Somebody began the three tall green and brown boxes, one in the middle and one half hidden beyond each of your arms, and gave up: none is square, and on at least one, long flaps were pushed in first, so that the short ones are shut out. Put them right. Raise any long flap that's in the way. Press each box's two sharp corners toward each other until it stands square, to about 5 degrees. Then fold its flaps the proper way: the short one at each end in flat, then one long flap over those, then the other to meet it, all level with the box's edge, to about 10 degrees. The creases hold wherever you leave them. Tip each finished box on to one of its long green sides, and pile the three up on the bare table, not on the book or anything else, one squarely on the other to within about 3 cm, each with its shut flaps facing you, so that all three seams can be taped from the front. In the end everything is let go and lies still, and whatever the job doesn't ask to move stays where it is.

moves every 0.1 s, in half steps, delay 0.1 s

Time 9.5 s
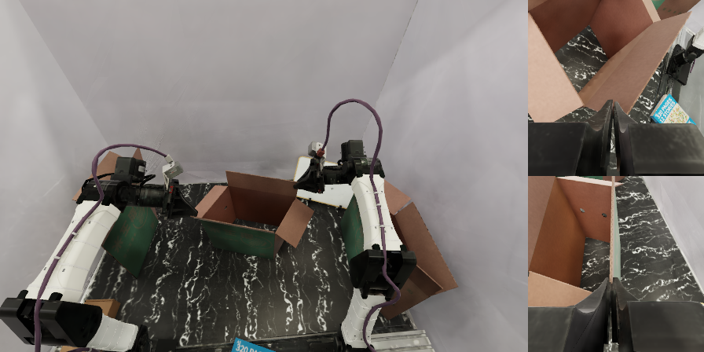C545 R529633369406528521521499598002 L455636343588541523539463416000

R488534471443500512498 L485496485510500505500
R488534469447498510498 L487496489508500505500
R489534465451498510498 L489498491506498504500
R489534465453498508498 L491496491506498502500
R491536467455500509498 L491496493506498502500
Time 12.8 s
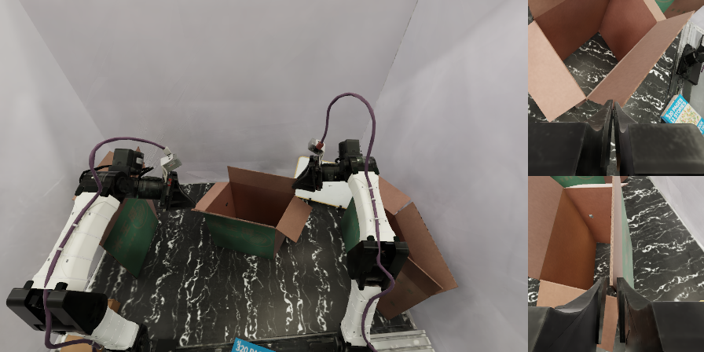C545 R529636374405525521525517595013 L454633350587542525540468414000

R506500523497502516495 L498502528
R505496510495500514500 L498506522
R502494504495500514500 L499508518
R504494504497500514500 L499508514
R505498508499502514500 L499506516
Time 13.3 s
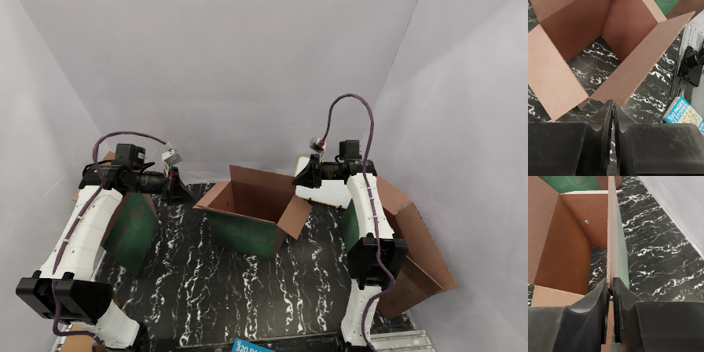C545 R530639379405521523527520594006 L453631353587542525540468414000

R508486505503502512500 L499508516
R508474503507500513505 L499508512
R510464499509500511505 L499510510
R509462493509500509500 L500510506
R507464487509498507500 L500508506
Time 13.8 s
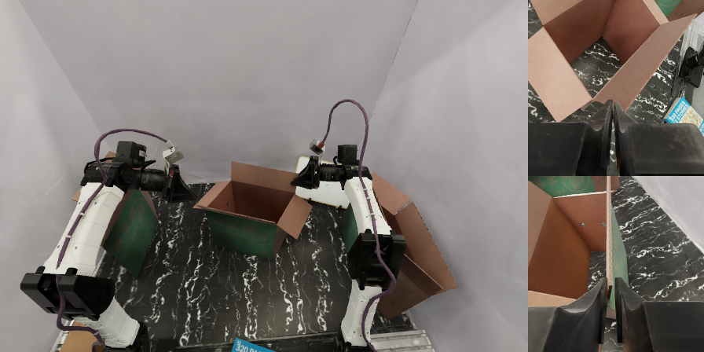C545 R530642383405517525528524593010 L453631355587542525540468414000

R507464483508498505500 L500510506
R508466481508498505500 L500510506
R508468481508498505500 L500510504
R508468481508498505500 L500506502
R507470483508498505500
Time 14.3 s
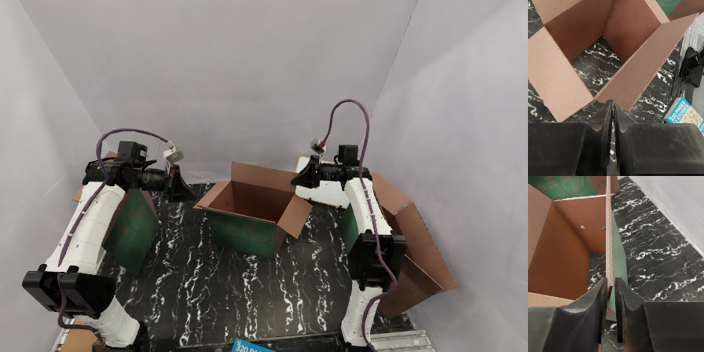C545 R530640382404516525528522593010 L453632356587542525540467414000

R503480488
R498496494
R496508500
R498512502
R498512502
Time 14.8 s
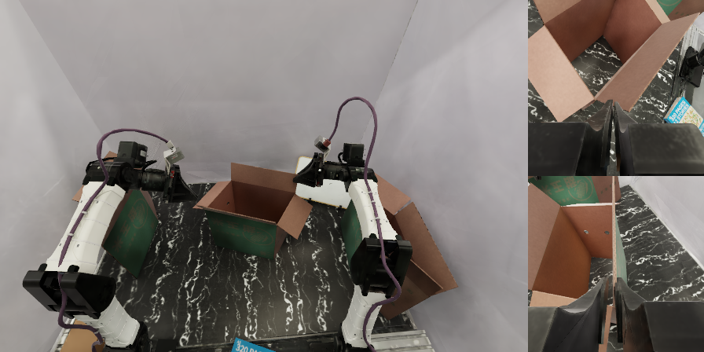C545 R531636380404513525527519594010 L453632356587542525540468414000

R498510504
R498510504
R500506504
R500506504
R502506504
R500506504
R502506504
R502506504
R502506504
R500506504
R500506504
R500504504
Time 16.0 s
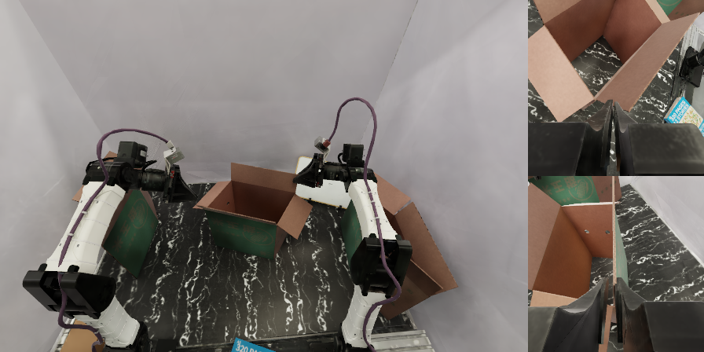C545 R531637380404513524527520594010 L453632356587542525540467414000

R502502502
hold
hold
hold
hold
L494500502
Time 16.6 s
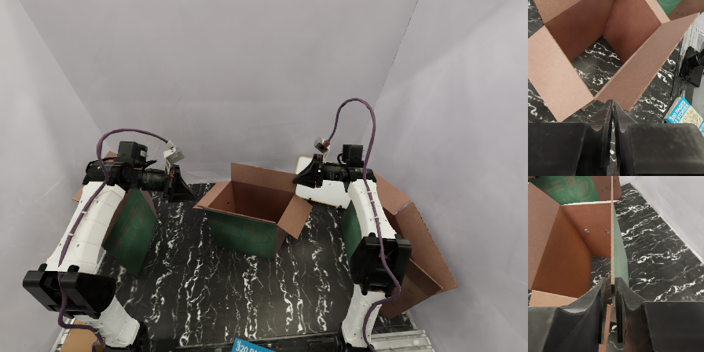C545 R531638380404513524527521594010 L453632356587542525540467414000

L488500503
R500496500502500498514 L479506506502498500514
R500498500502500498514 L475508508504498498506
R504500500502502498519 L477522510510498497506
R510506501500504498510 L481538511514498495500
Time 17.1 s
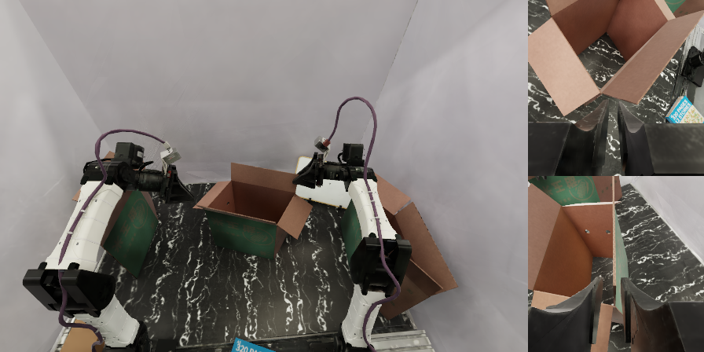C545 R531637380404513524527521594027 L449636357586543526542466416004

R530504500498510498509 L487546507522498496505
R548502498496516498500 L491534507532498497505
R570496505490526495496 L498520504542498495505
R581488512484534495495 L500516504545496493500
R556490524478538496487 L504522502543496493506
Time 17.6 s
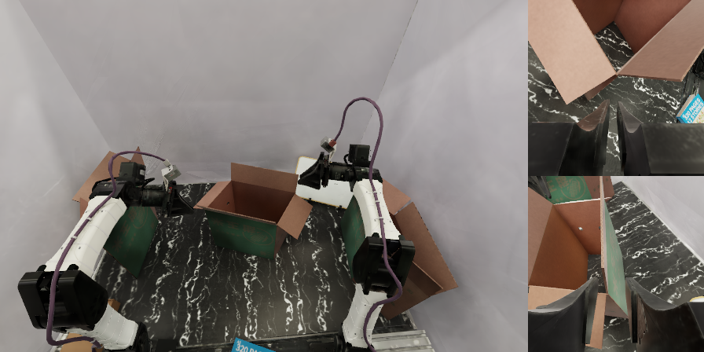C545 R540638382407516533536524590031 L446652355586541530544469416009

R531492537474540498491 L506522502541496493500
R502516548474540504486 L508518507539496493506
R485534557477540506491 L508512507537498493500
R476542554481534509494 L507502509535498493500
R474542554489534511494 L509500511533500493500
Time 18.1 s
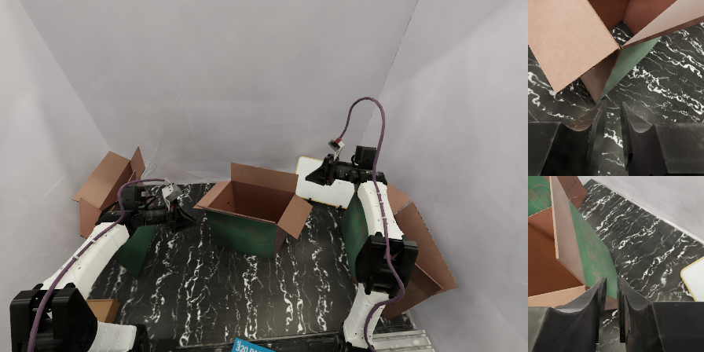C545 R543646390416524549554540574014 L447664353586535537546478414015

R479534559497534514494 L509502509531500492500
R485540559499534516500 L511504509527500494500
R490542553498536520500 L511510509527500494507
R492548548500536522500 L513512511527502494507
R495548540500532522500 L513506511527502494505
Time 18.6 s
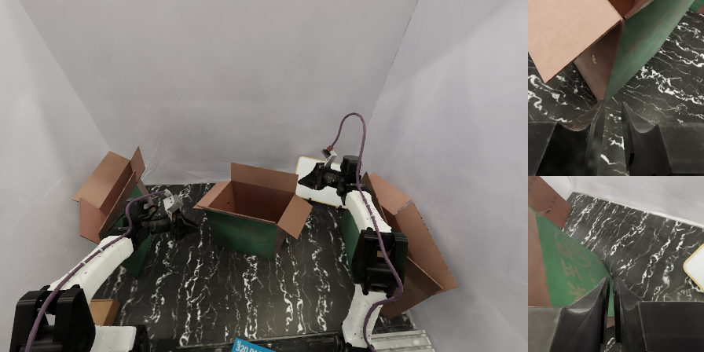C545 R541659397425523562563551559007 L447673353586529541547485413022

R498552524500532524492 L515508515525502494500
R499552512502534524492 L517512519525504492500
R498550502502530522500 L517516517521504494500
R495544488504530522500 L521524518517504493500
R495528482508530523500 L525522516517504493500
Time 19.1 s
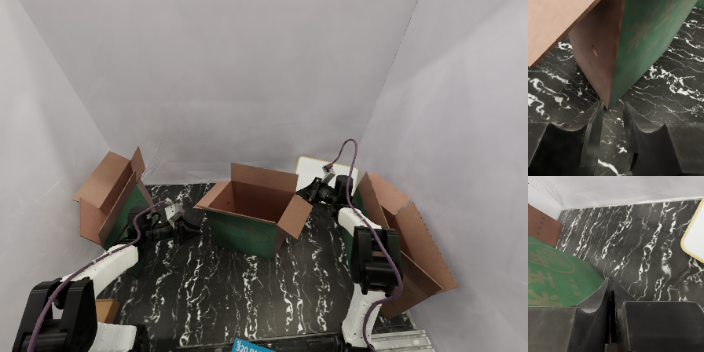C545 R541676397434521572565564541000 L448680354587524543546491412022

R496530472508530523500 L525520516517506493500
R496518470510528523500 L525516514517504493500
R498496476515524519500 L521510514514504495500
R497480482517520517500 L521502512514504495500
R497476484517518513500 L517498511514504497500
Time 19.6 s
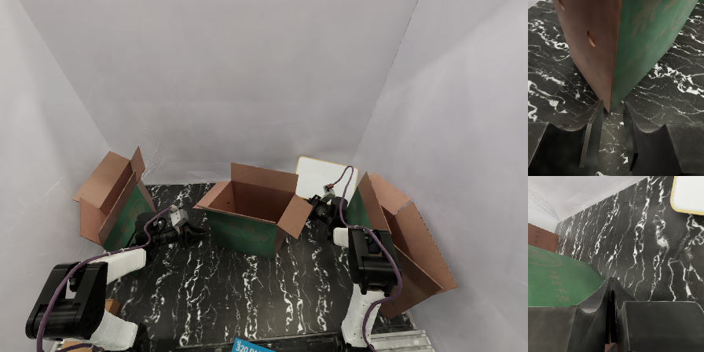C545 R541690389443520579563573527000 L451687355589520542544494410022

R497474486517514511500 L517498509510502497500
R495474488515512509500 L516498505508502497500
R497470492515510509500 L516498505506502496500
R497474492515510507500 L514498505506502496500
R495478490513508507500 L514498505504502496500
